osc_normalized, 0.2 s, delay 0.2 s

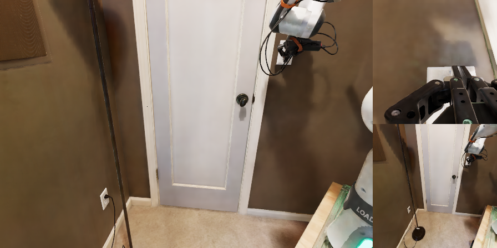R 482 -619 1122, 40 -50 -76, 79 62 1, 3. Camera 56 484 1231, 66 -63 -40, -69 -73 0

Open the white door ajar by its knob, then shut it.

[0.026, 0.090, -0.070, 0.045, -0.026, 0.008, -0.42]
